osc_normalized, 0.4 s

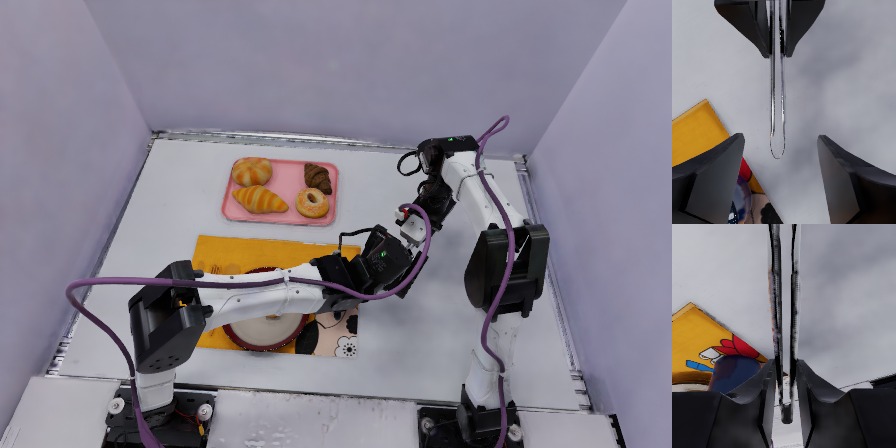R 371 -200 122, -1 0 -100, -56 -83 1, 14. L 285 -146 153, 70 -49 -52, -58 -82 0, 58. Camera -115 -25 879, 56 1 -83, 6 -100 3

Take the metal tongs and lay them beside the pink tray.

[0.000, 0.000, 0.000, 0.000, 0.000, 0.000, 1.00, 0.047, -0.055, -0.080, 0.004, 0.000, -0.006, -0.32]
